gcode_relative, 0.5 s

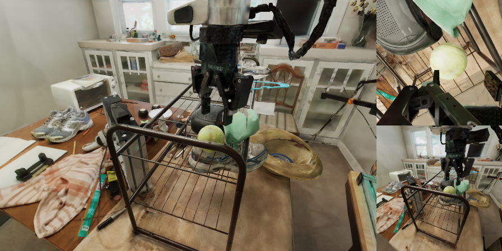R 512 212 415, -3 2 -100, -93 37 3, 63. Camera 378 535 602, 46 -72 -52, -85 -53 -1

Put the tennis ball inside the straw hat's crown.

G91 G1 X0.1 Y-0.4 Z-45.5 A0.1 B0.1 C0.1 S88.6
